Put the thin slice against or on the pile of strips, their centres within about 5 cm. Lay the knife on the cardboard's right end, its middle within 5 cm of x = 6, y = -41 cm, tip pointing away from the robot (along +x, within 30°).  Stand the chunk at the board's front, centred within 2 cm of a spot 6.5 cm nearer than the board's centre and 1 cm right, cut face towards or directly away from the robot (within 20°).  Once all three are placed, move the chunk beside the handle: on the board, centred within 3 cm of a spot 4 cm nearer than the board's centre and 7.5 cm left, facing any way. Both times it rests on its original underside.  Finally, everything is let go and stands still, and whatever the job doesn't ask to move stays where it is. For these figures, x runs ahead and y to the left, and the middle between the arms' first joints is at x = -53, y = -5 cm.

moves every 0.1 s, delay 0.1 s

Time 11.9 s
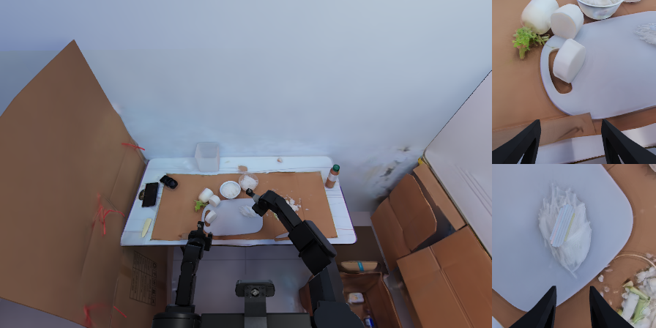C548 R516777421477595523561496579029e576728349 L447772394511558580598507482054e425769282

R530500486498486495515 L501499512491507503500
R524498490499489496509 L499497513494505503500
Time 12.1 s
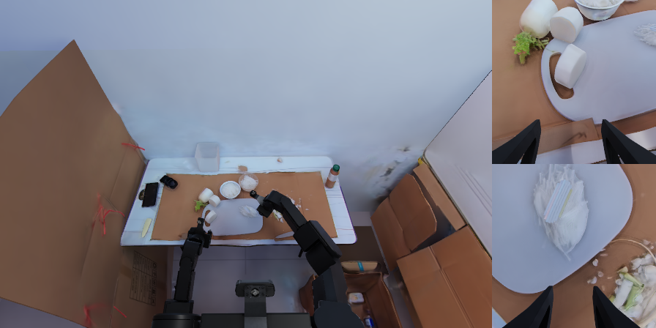C548 R521777417477596518551496586042e581727348 L448774394514565575597507476054e423767286

R529498492500490495500 L497493515495504503500
R530497488499486495500 L501498513491507503500
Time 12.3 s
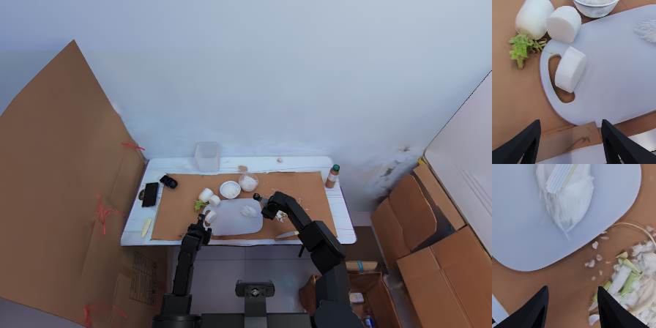C548 R527778415479597515542495591043e585725347 L448773397516569571596507472054e421765291

R526498491499490496500e521484499 L498497514493505503500
R530498492499491495500e521482499 L495495516494504503500
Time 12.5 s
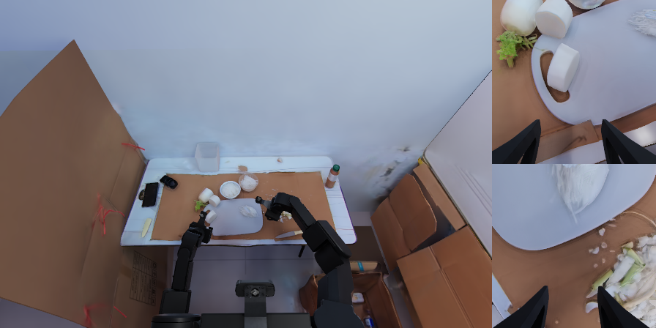C548 R531778413480597513537495593043e588723347 L448772399516571568595508469054e420764294

R531498488499485494500 L499500513491506503500
R524498490499489496500 L498499513493505503500
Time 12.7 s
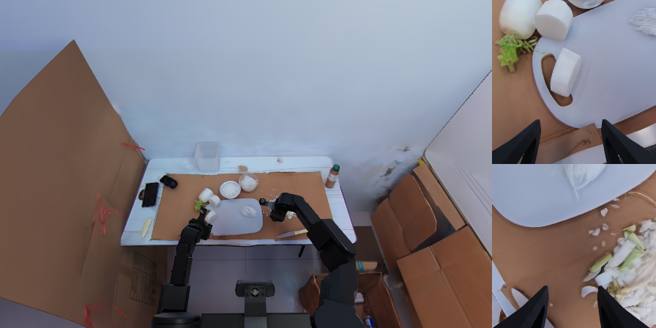C548 R536778411483598510526494596043e592720347 L449772400518576562593507464054e418762299

R529500490499491495500 L497496515494504503500
R529499487498486495500 L498500513491506503500
